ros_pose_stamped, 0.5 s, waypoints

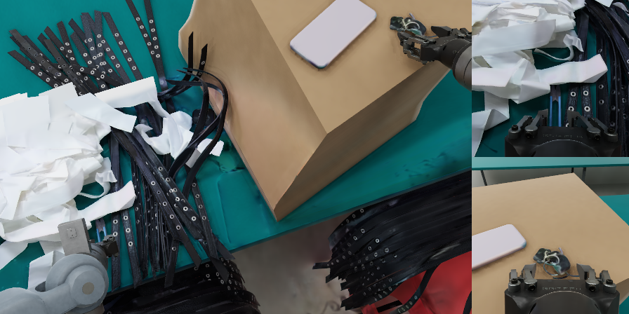R 786 -335 373, 80 17 -57, 20 -98 -1, 63. L 494 293 43, 49 13 -86, 26 -97 0, 30. Camera 180 3 1125, 43 0 -90, -1 -100 0
right_pose: {position: {x: 0.7858, y: -0.3347, z: 0.3733}, orientation: {x: -0.883, y: -0.088, z: -0.458, w: 0.053}}
right_gripper: {position: 0.0633}
left_pose: {position: {x: 0.4943, y: 0.2933, z: 0.0431}, orientation: {x: -0.957, y: -0.125, z: -0.261, w: 0.032}}
left_gripper: {position: 0.0305}

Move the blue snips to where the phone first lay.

right_pose: {position: {x: 0.7333, y: -0.3473, z: 0.4172}, orientation: {x: -0.883, y: -0.089, z: -0.457, w: 0.050}}
right_gripper: {position: 0.0646}
left_pose: {position: {x: 0.5094, y: 0.3018, z: 0.0134}, orientation: {x: -0.957, y: -0.128, z: -0.260, w: 0.035}}
